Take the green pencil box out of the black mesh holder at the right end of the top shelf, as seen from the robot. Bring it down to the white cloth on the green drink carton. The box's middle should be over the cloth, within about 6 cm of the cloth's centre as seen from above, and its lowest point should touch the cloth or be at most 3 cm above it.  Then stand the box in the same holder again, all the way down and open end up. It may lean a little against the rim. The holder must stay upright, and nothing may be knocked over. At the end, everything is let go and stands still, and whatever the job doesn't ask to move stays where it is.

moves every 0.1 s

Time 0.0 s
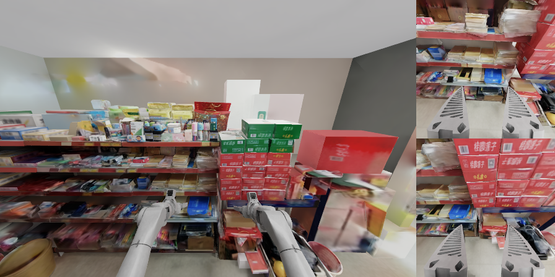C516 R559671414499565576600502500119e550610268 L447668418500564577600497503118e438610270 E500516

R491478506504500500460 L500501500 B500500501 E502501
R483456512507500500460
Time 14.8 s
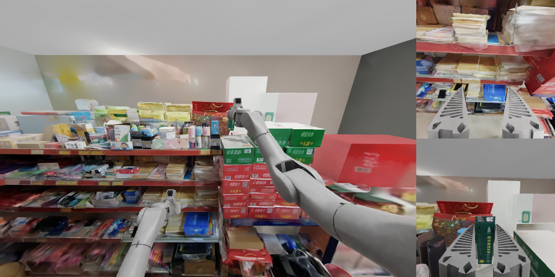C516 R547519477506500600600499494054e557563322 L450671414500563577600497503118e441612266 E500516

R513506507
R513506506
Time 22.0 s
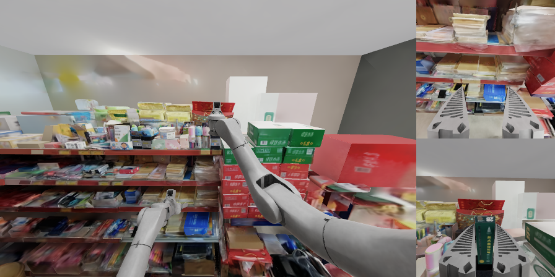C516 R516525460506500600600500494054e541573314 L450671414500563577600497503118e441612266 E500516

R497516502
R498517502
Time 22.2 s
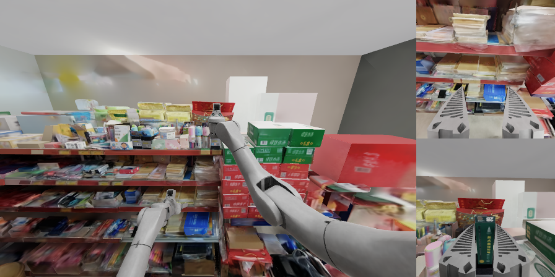C516 R516527460506499600600500494054e541574313 L450671414500563577600497503118e441612266 E500516

R498516502
R498516502
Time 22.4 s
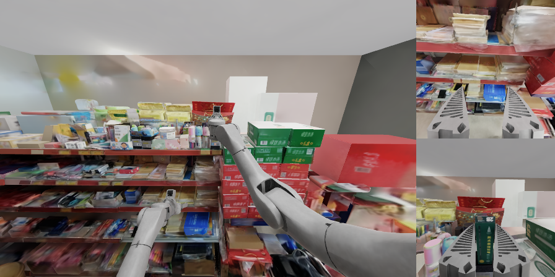C516 R516530461506499600600500494054e542575312 L450671414500563577600497503118e441612266 E500516

R497517502
R498518502
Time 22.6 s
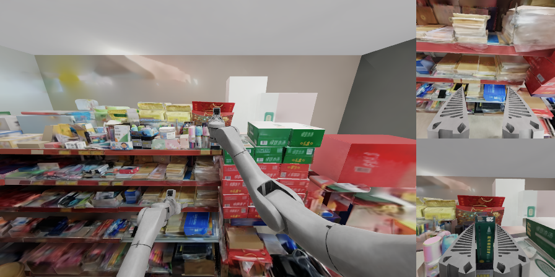C516 R516533461506499600600500494054e542577312 L450671414500563577600497503118e441612266 E500516

R498518502
R498518502
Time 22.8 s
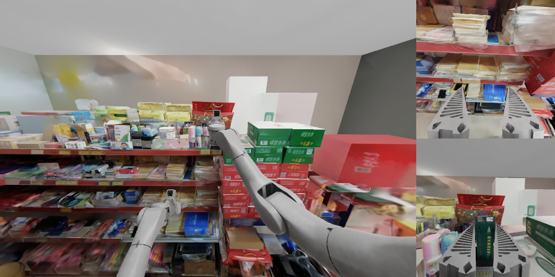C516 R516536461506499600600500494054e542578311 L450671414500563577600497503118e441612266 E500516

R497516502
R498515502
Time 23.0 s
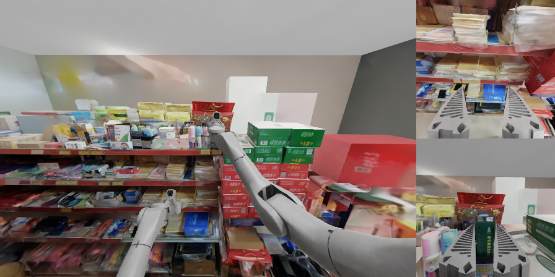C516 R516538462506499600600500494054e543579310 L450671414500563577600497503118e441612266 E500516

R498513501
R498513501
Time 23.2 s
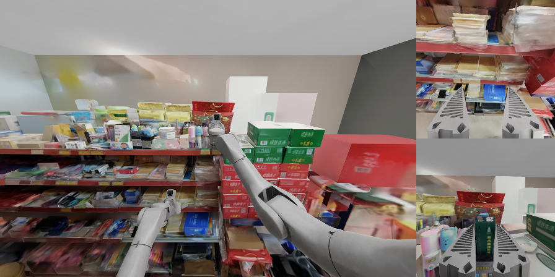C516 R516540462506499600600500494054e543580310 L450671414500563577600497503118e441612266 E500516

R497512501
R497511501
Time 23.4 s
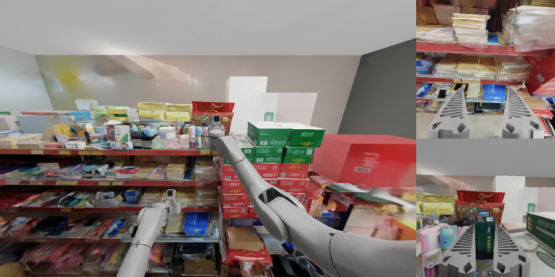C516 R516542462506500600600500494054e543581309 L450671414500563577600497503118e441612266 E500516

R497510501
R497509501
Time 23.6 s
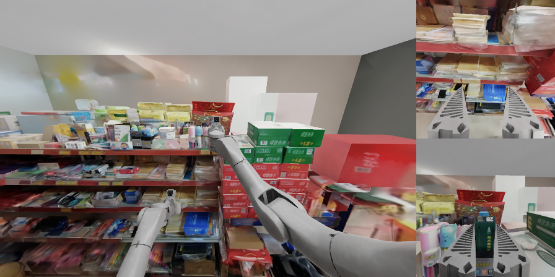C516 R516543462506500600600500494054e543582309 L450671414500563577600497503118e441612266 E500516

R497509501
R497508501
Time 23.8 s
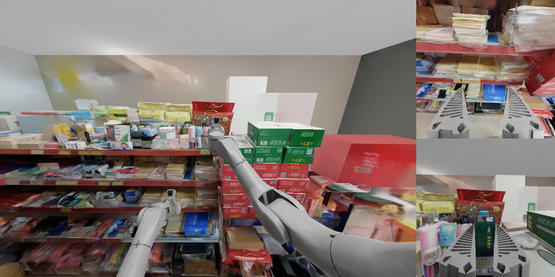C516 R516545463506500600600500494054e543582308 L450671414500563577600497503118e441612266 E500516

R498508501
R498507501
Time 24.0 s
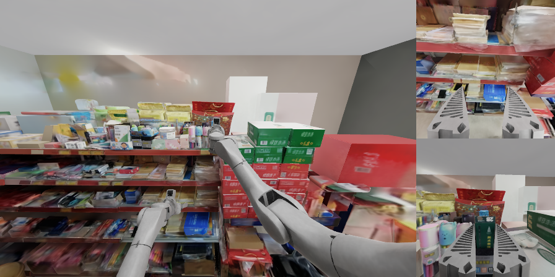C516 R516546463506500600600500494054e543582308 L450671414500563577600497503118e441612266 E500516

R497508500
R497508500
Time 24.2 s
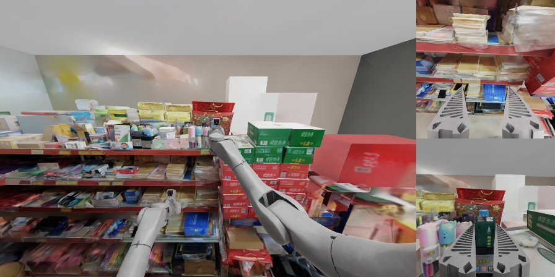C516 R516547463506500600600500494054e544583308 L450671414500563577600497503118e441612266 E500516

R497508501e504501501
R497507501
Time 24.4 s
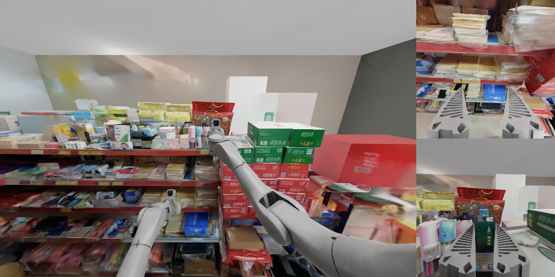C516 R516548463506500600600500494054e544583308 L450671414500563577600497503118e441612266 E500516

R499506501
R498505501
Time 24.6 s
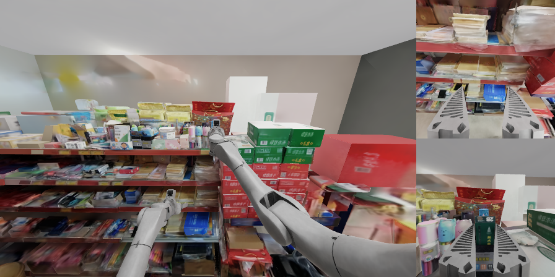C516 R516548463507499600600500493054e545583308 L450671414500563577600497503118e441612266 E500516

R497507501
R496506500
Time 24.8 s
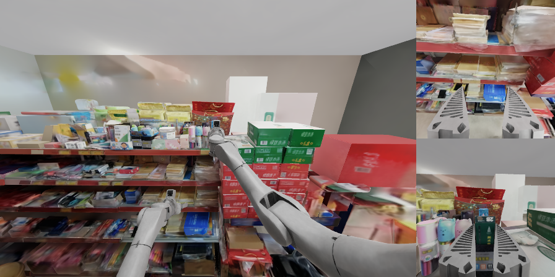C516 R516549463507499600600500493054e545583308 L450671414500563577600497503118e441612266 E500516

R496504500
R496504500
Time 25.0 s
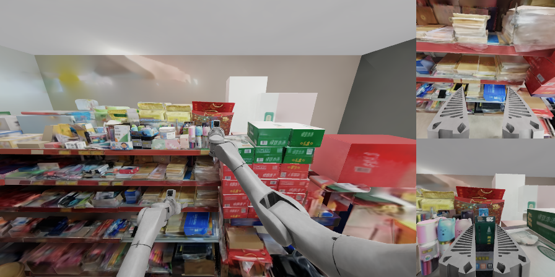C516 R516549463507499600600500493054e545584308 L450671414500563577600497503118e441612266 E500516

R496503500
R496503500
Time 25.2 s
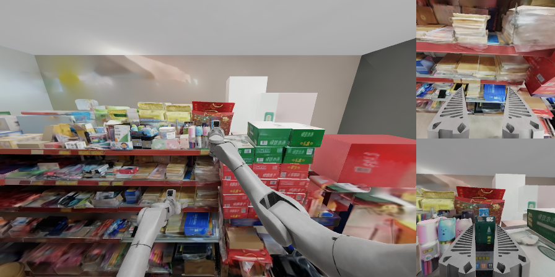C516 R516549463507499600600500493054e545584308 L450671414500563577600497503118e441612266 E500516

R497503500
R498503500
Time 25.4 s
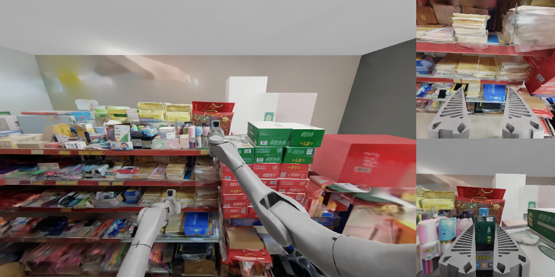C516 R516550463506499600600500494054e545584308 L450671414500563577600497503118e441612266 E500516

R499502500
hold
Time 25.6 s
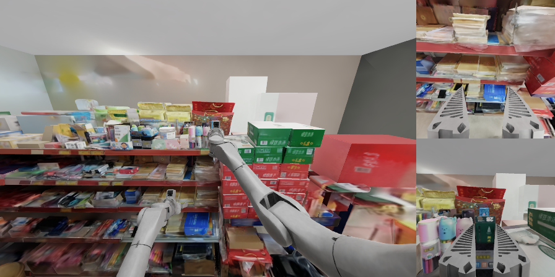C516 R516550463506500600600500494054e545584308 L450671414500563577600497503118e441612266 E500516

hold
hold
R499500500500500500522
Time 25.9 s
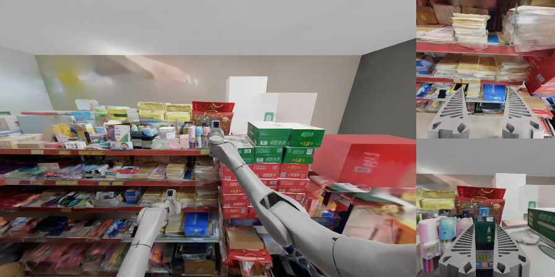C516 R515550463506500600600500494057e545584308 L450671414500563577600497503118e441612266 E500516

R499500500500500500522
R500500501500500500514
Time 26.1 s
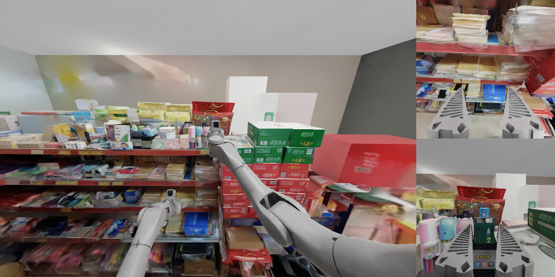C516 R515550463506500600600500494073e545584308 L450671414500563577600497503118e441612266 E500516

hold
hold
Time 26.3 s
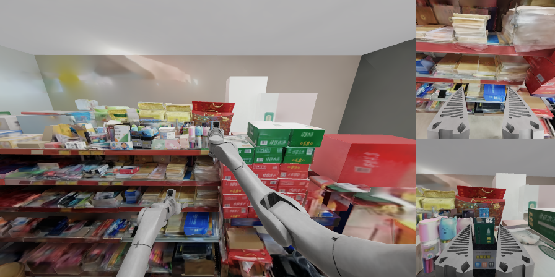C516 R515550463506500600600500494074e545584308 L450671414500563577600497503118e441612266 E500516

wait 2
R500499494
R499498488
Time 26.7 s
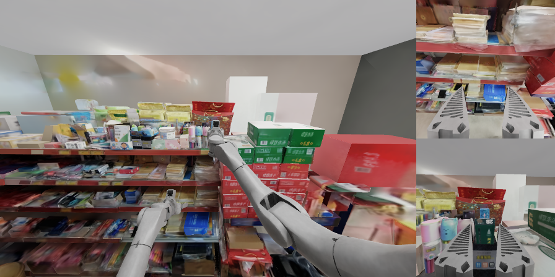C516 R515549461506499600600500494074e545584307 L450671414500563577600497503118e441612266 E500516

R500502486
R500503486
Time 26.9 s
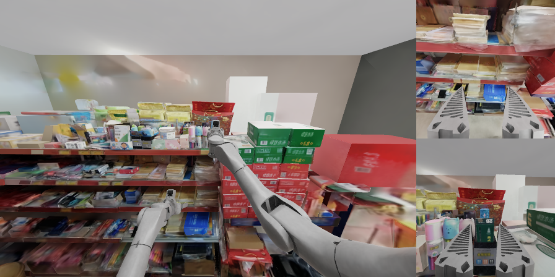C516 R515548459506499600600500494074e545586306 L450671414500563577600497503118e441612266 E500516

R500502485
R500502485
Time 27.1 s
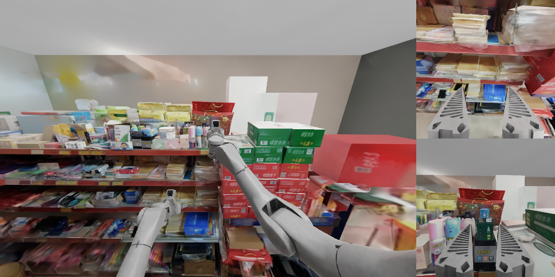C516 R515548456506499600600500494074e545587305 L450671414500563577600497503118e441612266 E500516

R500503489
R500494479
